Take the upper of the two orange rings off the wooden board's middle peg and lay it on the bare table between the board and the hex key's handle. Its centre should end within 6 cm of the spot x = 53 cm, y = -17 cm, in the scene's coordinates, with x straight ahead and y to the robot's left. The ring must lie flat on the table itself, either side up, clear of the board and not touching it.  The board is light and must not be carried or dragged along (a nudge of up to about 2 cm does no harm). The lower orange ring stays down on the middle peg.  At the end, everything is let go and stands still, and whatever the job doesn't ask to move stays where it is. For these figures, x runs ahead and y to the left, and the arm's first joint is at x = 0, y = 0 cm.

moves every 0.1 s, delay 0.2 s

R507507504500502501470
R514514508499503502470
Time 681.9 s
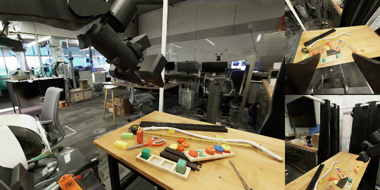C513 R505518352556562555569501428087

R523525514499505502484
R531532517499508503506
R538540520498510504500
R541543522498510504500
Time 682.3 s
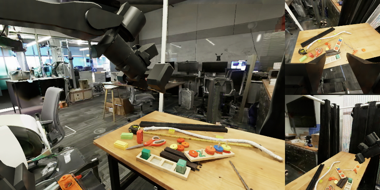C513 R511525356557564552566502425057

R543545523498511504500
R543544523498511504500
R543545522498511504500
R543546521498510504500
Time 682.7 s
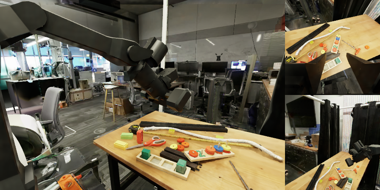C513 R527544364560569541554503416055

R543546520498510504500
R543546519498511504500
R539541516499510504500
R534538514499508503500
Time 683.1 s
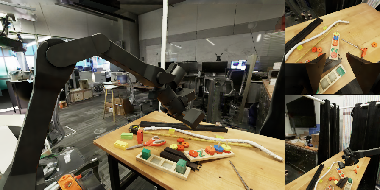C513 R543563372560574530542502409055

R526529510499504502500
R521523507
R514515505
R509509504
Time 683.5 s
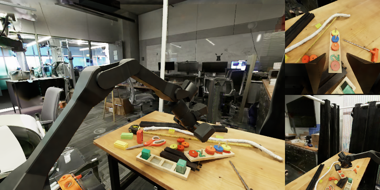C513 R555578377560577522533502406055

R504504501
hold
hold
hold
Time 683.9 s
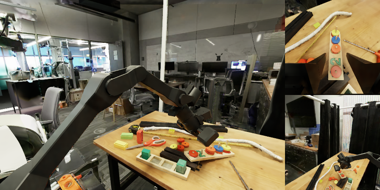C513 R558582377560577522532502405055

hold
R505504502
R510509502
R513515502
R515517502
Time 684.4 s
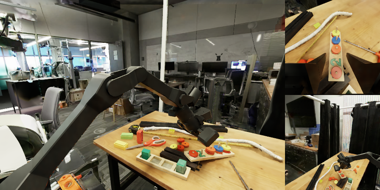C513 R559583378560577523533502405055

R513515502
R511513502
R509509502
R507509502
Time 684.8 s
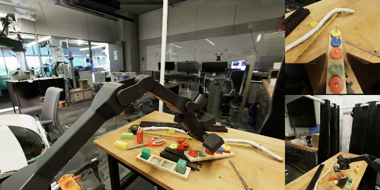C513 R564589379560577522532502405055

R504505502
R502503501
R501502500
hold
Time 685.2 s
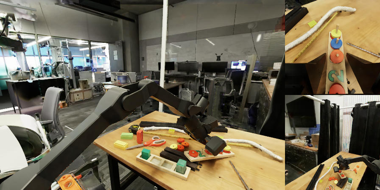C513 R567592379560577522532502405055

hold
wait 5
R500500500500500500460
R501499499500500500460
R500500500500500500460
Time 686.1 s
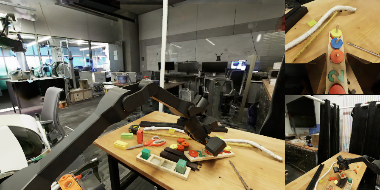C513 R567593379560577522533502405048

R501499500500500500469
R500500500500500500470
R500500500500500500470
R499497501
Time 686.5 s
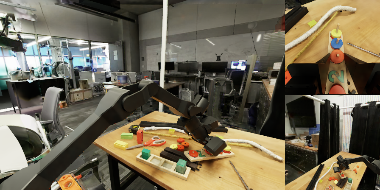C513 R567592379560577523533502406032

R500493500
R501486500
R501482500
R500483500
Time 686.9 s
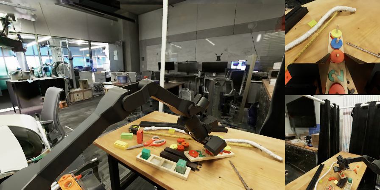C513 R567591379559577522533502406032

R500484500
R500490500
R501496500
hold
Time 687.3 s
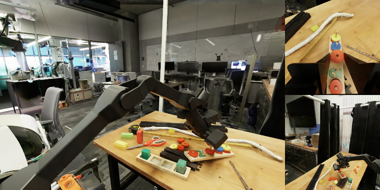C513 R567585379559577522533502406032

hold
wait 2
R499498489
R497497479
R494501462
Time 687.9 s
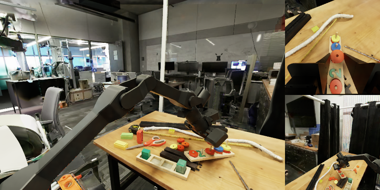C513 R567584379560577523533502406032

R493501451
R492512445
R493521443
R494530459
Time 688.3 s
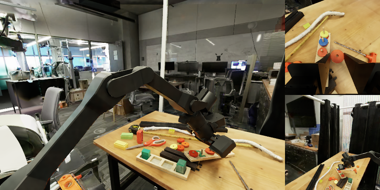C513 R565584363560577523532503405032

R496532475
R498526490
R498521495
R500513498
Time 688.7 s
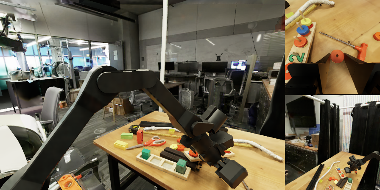C513 R562595349560577523532503405032

R500509499
R499505500
R499504500
R499502500
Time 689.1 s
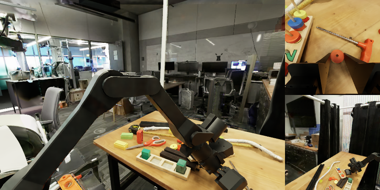C513 R562600348560577523532503405032

hold
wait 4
R500501499500500500522
R499501500500500500522
R500500500500500500521
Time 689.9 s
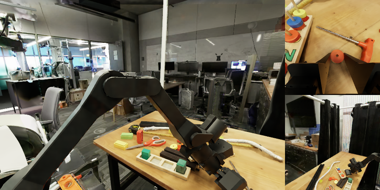C513 R562600348560577523532503405032

hold
R501498501
hold
hold
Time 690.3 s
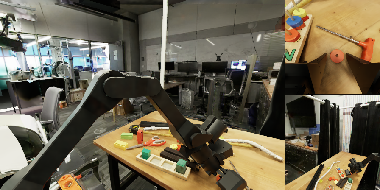C513 R562600348560577523532503405051

hold
R500494500
R499488500
R496475499
R493467498
R487462496
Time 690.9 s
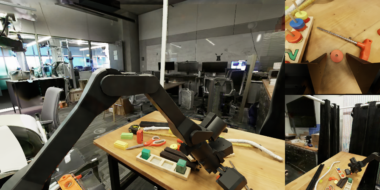C513 R562597347560577523533503405051

R482463495
R483472495
R486480496
R492491498
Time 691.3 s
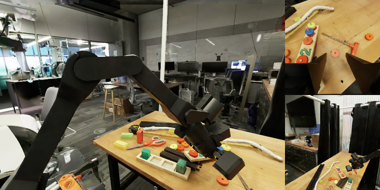C513 R557582346560577523533503406051

R498497499
hold
hold
hold
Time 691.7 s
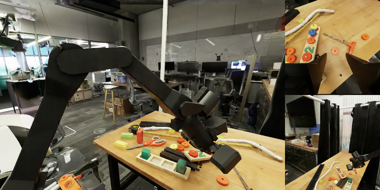C513 R554579346560577524533503406051

hold
hold
hold
hold
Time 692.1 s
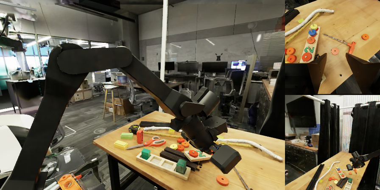C513 R554579346560577523533503406051

hold
hold
hold
hold
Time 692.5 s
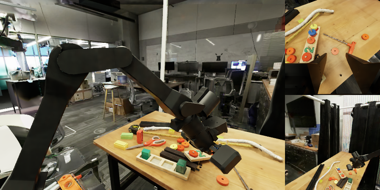C513 R554579346560577523533503406051

hold
hold
hold
hold
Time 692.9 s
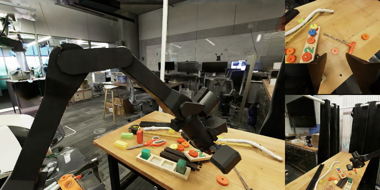C513 R554579346560577523533503406051

done
